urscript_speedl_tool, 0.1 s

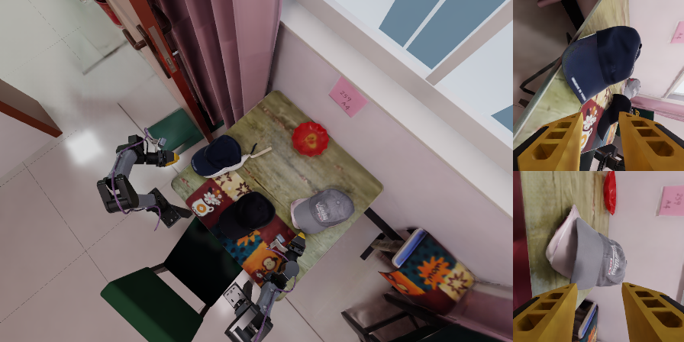R 182 1146 -19, 45 32 83, 18 -95 26, 44. L -394 1125 341, 86 49 13, 49 -87 1, 36. Camera 1256, -1 97 24, 100 1 0

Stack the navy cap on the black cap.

speedl(in_tool([-0.035, 0.066, -0.049, 0.02, -0.02, 0.01]), a=5) # right
rq_move(119) # right
speedl(in_tool([-0.021, -0.097, 0.059, -0.11, -0.09, -0.10]), a=5) # left
rq_move(160) # left
